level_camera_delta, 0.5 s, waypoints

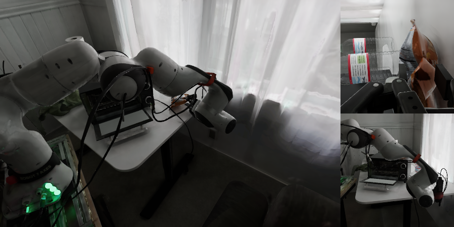R 61 596 828, -46 21 86, 10 98 -19, 36. Camera 647, -4 63 77, 100 6 0

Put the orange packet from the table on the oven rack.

R496499497499500500499
